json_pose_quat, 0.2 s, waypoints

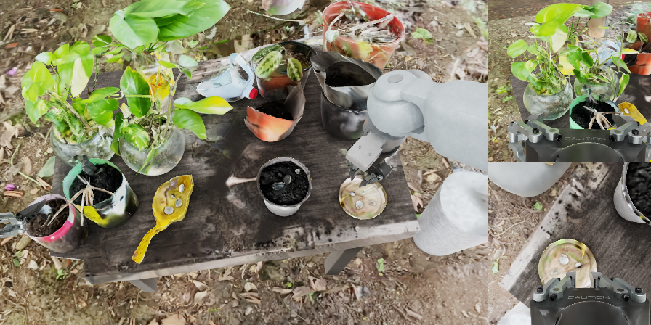R 507 -204 79, 0 0 -100, 71 70 1, 22. L 421 448 246, 74 -30 -60, -38 -93 0, 101. Camera 144 27 882, 46 3 -89, 0 -100 -3
{"right": {"position": [0.507, -0.204, 0.079], "rotation": [0.000, 0.388, 0.922, 0.003], "gripper": 0.022}, "left": {"position": [0.421, 0.448, 0.246], "rotation": [0.085, 0.877, -0.173, 0.440], "gripper": 0.101}}

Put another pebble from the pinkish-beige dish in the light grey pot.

{"right": {"position": [0.507, -0.206, 0.068], "rotation": [-0.002, 0.390, 0.921, 0.002]}}
